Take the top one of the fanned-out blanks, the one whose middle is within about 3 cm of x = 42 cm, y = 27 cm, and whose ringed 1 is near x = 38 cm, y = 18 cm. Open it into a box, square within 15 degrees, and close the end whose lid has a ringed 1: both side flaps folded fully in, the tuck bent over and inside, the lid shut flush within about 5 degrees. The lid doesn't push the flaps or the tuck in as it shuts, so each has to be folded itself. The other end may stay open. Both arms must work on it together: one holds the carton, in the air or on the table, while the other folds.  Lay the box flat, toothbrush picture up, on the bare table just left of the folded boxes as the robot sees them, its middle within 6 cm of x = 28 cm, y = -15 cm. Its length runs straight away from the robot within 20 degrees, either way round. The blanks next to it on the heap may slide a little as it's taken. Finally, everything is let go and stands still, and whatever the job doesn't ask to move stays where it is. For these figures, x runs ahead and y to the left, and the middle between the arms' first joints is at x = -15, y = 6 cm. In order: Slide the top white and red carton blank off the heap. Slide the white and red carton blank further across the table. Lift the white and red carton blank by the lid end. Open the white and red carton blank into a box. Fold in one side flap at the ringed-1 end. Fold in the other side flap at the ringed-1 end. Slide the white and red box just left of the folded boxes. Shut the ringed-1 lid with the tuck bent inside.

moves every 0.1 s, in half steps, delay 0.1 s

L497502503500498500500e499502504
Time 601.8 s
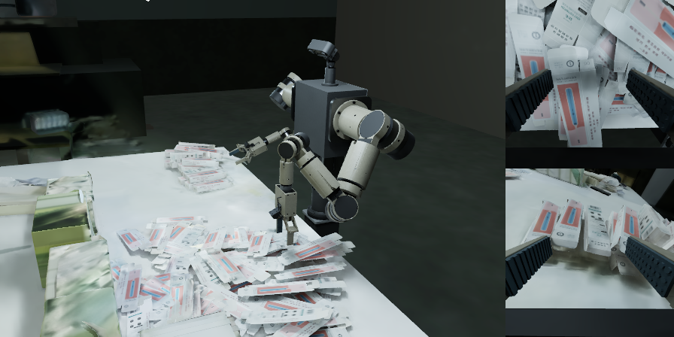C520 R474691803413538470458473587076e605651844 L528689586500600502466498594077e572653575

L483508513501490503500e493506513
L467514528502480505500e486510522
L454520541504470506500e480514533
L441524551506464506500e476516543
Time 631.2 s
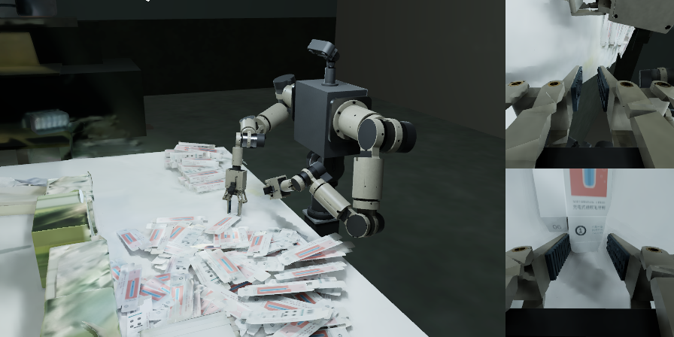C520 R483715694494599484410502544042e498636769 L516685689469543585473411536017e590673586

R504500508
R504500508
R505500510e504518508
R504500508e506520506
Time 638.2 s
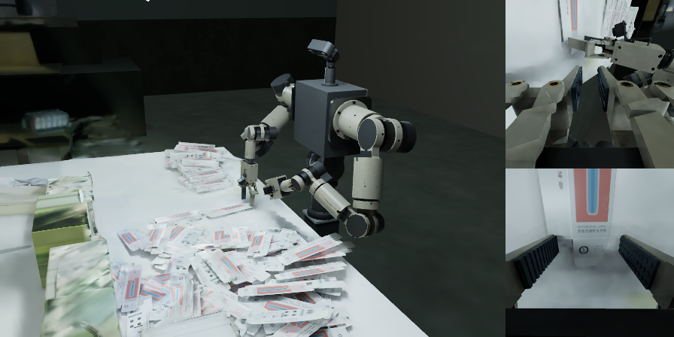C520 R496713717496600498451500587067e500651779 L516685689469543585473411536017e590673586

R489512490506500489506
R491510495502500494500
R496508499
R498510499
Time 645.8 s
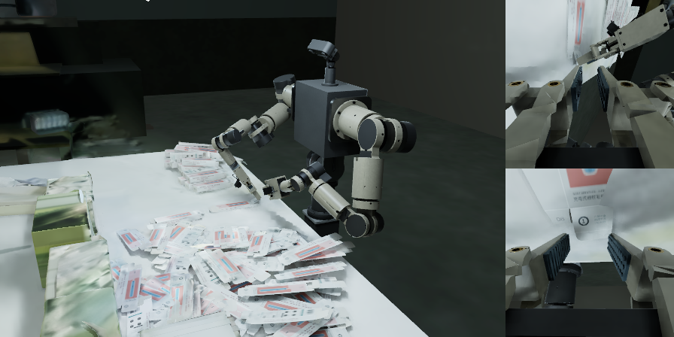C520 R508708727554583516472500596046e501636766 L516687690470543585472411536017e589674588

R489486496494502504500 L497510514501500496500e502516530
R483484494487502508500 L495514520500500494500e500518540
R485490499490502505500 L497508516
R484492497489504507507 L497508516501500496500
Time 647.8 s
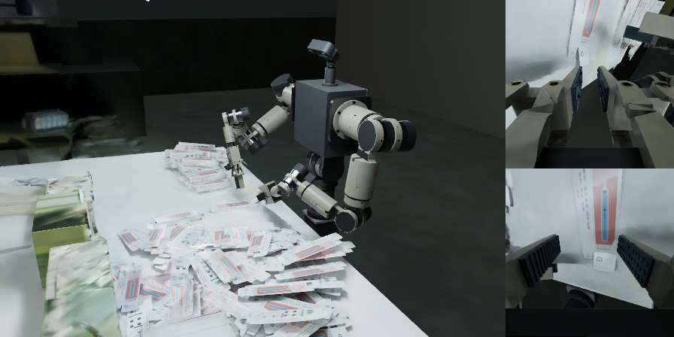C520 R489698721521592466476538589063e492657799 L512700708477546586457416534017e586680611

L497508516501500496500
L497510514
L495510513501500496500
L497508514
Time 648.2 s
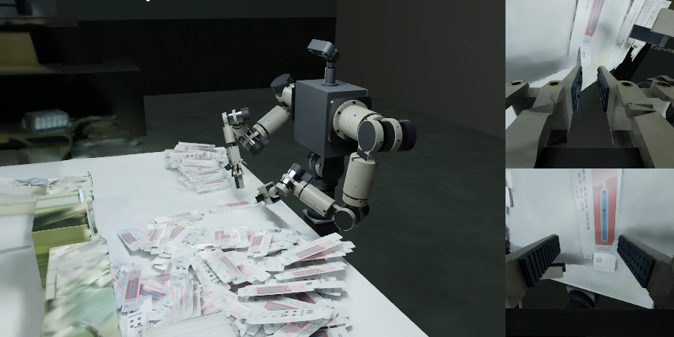C520 R489698721521592466476538589063e493658798 L511703711479546586454417533017e585681616

L498506512501500498500e501502522
L499508510501500496500e501502522
L497506509
Re508504490 L497506508
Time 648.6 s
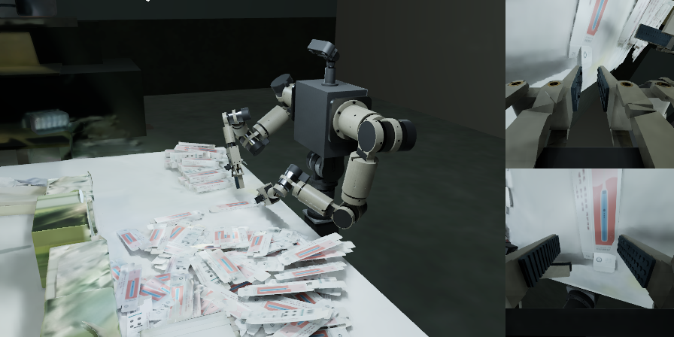C520 R489698721521592466476538589063e493658798 L510704713479546586453418532017e585681619

Re508506488 L499506508499500497500
L500504506
L498502506
L498504506
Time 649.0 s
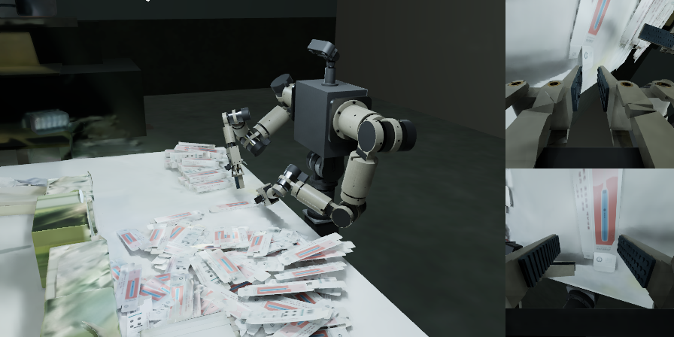C520 R489698721521592466476539589063e494659797 L510705715480547586451419533017e584680620

L499504504501500498500
L499502504
L499502504
L499502504
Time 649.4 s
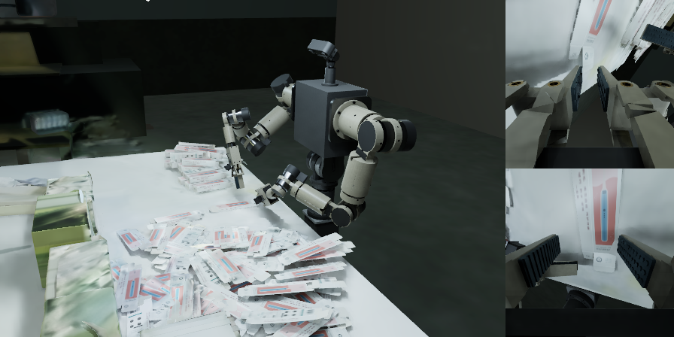C520 R489698721521592466476538589063e494659797 L510706716480547586451419532017e583680621

L499502504
L501502504501500498500
Re508504490 L501502504
Re508504490 L499502504
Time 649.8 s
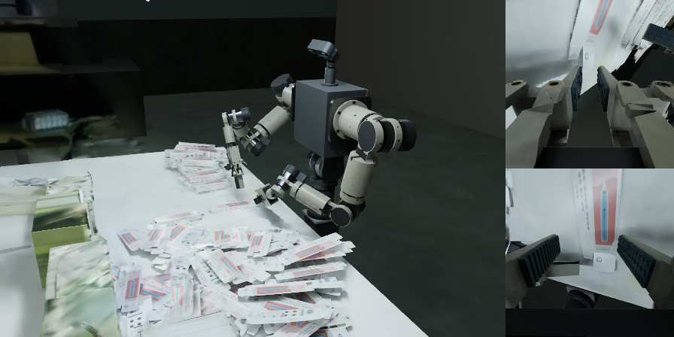C520 R489698721521592466476538589063e494659797 L510706717481546586450419532017e583680622

L499502504
L499502504
L499504504501500498500
L499504504
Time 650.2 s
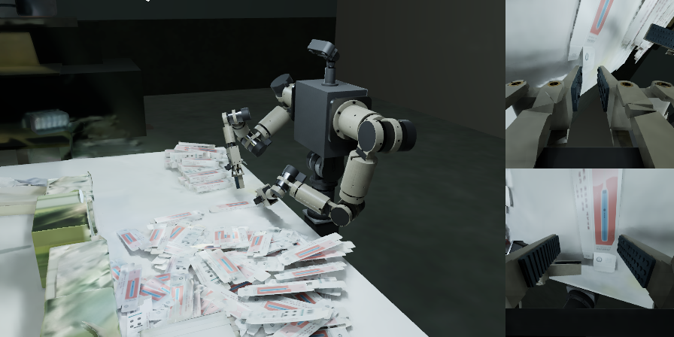C520 R489698721521592466476539589063e495659796 L510707717481546586449420532017e583680622

hold
hold
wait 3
L499508510499500497500
L500516517499498496500
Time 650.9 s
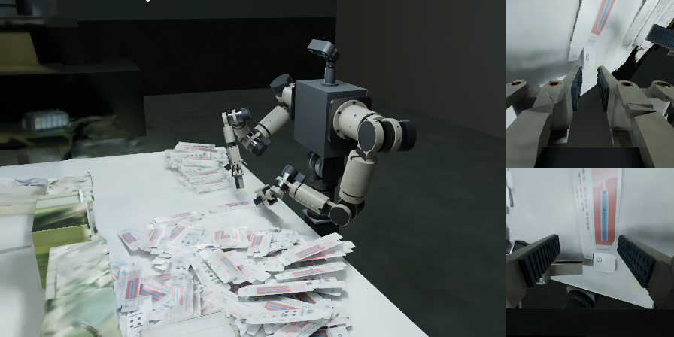C520 R489698721521592466476538589063e495659796 L509708718481547586449420532017e583680623

L500514517
L501510515
L498506512
L498504512
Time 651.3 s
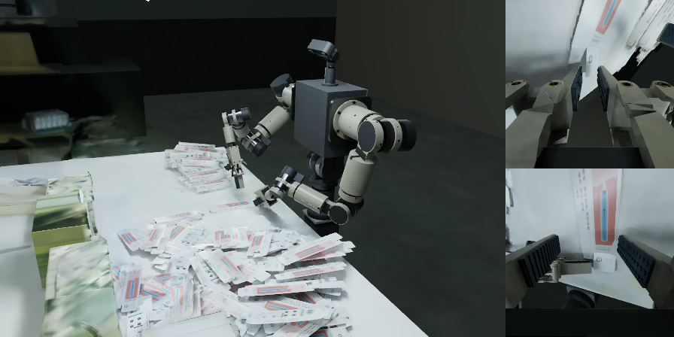C520 R489698721521592466476538589063e495659796 L509710721481547586447421531017e582680626

L495500513
L495500515
L495500515
L495500515
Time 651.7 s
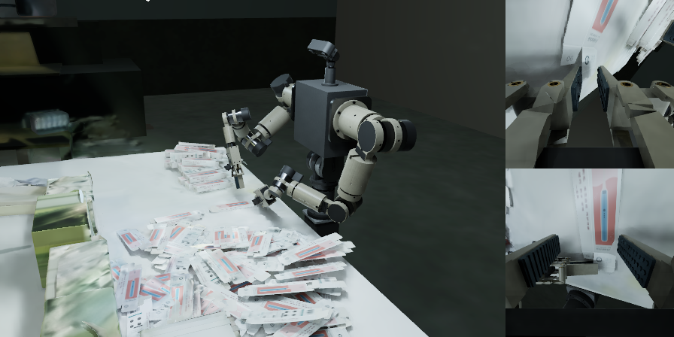C520 R489698721521592466476538589063e495659796 L508711725481547586447421531017e581679628

L497498509500500500483
L499494502500500500483
L500490500500500500492
L500490500
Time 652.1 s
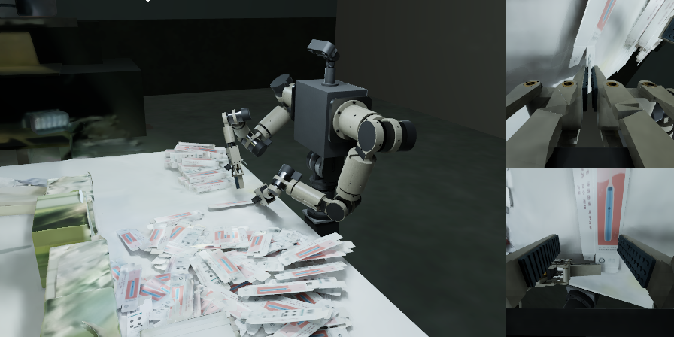C520 R489698721521592466476538589063e495659796 L508710726481547586448421531003e580678629

L500490500e493498489
L500490500e493498489
L501488498499500504499
L500482500497500508500
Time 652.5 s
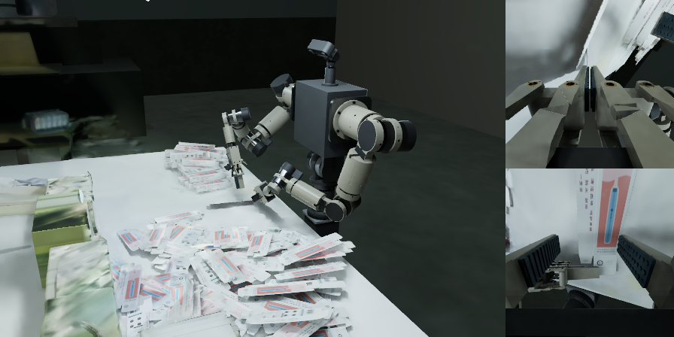C520 R489698721521592466476538589063e495659796 L507707726481547586448420532001e579678628

L501482498499502510500
L499482496499502515500
L499484491497502520500
L501484490496502522500
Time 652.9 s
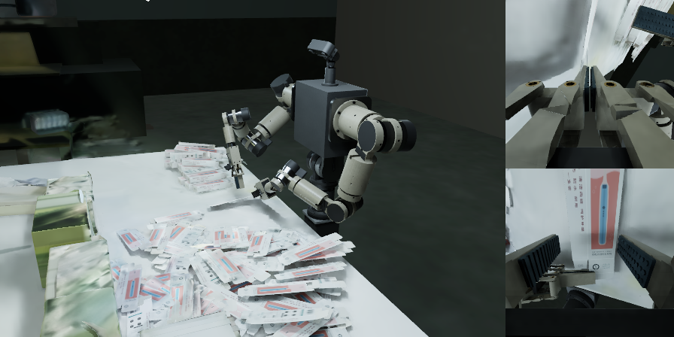C520 R489698721521592466476538589063e495659796 L507702725476546586459415534001e582679626

L500486487498504525500
L500486487497504527500e527512503
L501494492497502514500e521508512
hold
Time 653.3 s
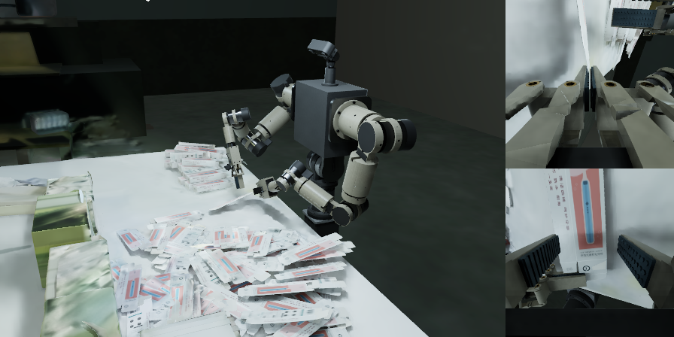C520 R489698721521592466476538589063e495659796 L507700723471543585474411537001e585681625

hold
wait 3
R502506494500494500500
R504514489500488500500
R502516488501488498500
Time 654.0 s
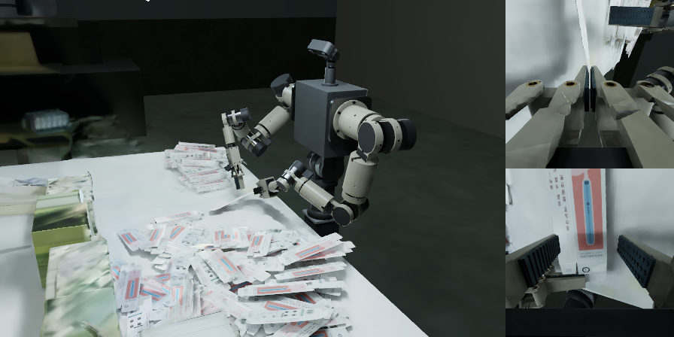C520 R489699720522592467473539588063e495659796 L507700723471543585474411536001e586681626

R501514490501490498500
R503512492500492500500
R501506496
R501506496
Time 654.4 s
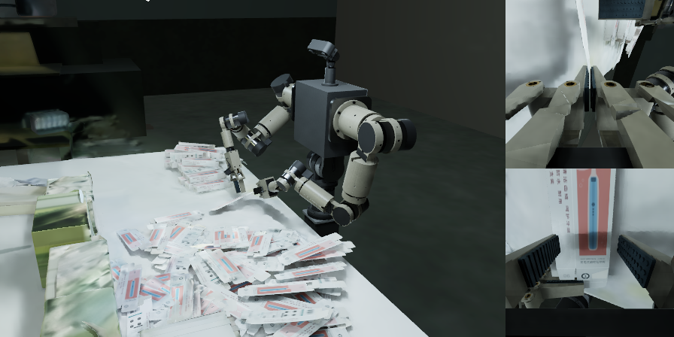C520 R490702718525592468467539586063e495658794 L507700723471543585474411536001e586681626

R503510497
R503512497
R503510497
R503506499
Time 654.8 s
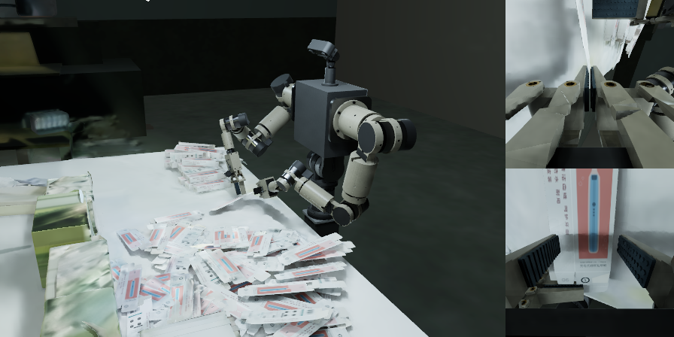C520 R490704717525592468467539586063e496659794 L507700723471543585474411536001e586681626

R503506499
R503506499
R501506498
R501508498
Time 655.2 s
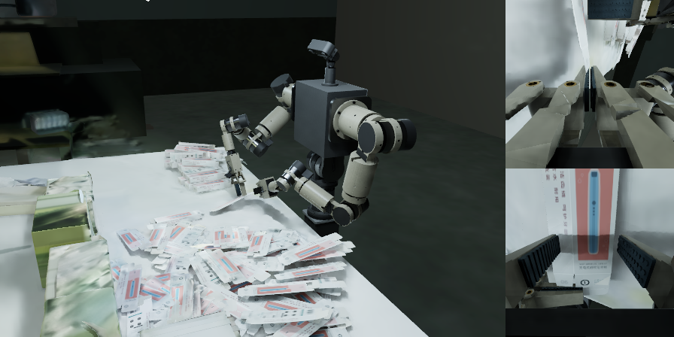C520 R491705717525592468467539586063e496659794 L507700723471543585474411536001e586681626

R502504501
R502504501
R501504498
R500504500
